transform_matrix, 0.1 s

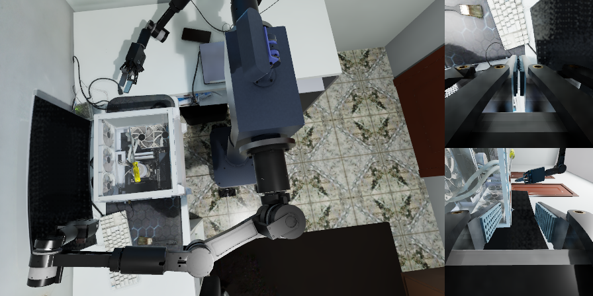R 533 -223 279, 36 93 6, -2 -5 100, 48. L 664 349 308, 21 -7 -98, 97 -12 22, 2. Camera 152 318 1271, -2 -21 -98, -99 12 0
right matrix: -0.934 -0.025 0.356 0.533 0.356 -0.055 0.933 -0.223 -0.004 0.998 0.060 0.279; gripper: 0.048
left matrix: 0.132 0.969 0.209 0.664 0.990 -0.119 -0.070 0.349 -0.043 0.216 -0.975 0.308; gripper: 0.002

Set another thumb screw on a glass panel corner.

right matrix: -0.934 -0.025 0.355 0.533 0.356 -0.055 0.933 -0.223 -0.004 0.998 0.060 0.279; gripper: 0.050
left matrix: 0.181 0.960 0.212 0.660 0.983 -0.172 -0.062 0.321 -0.023 0.220 -0.975 0.303; gripper: 0.000
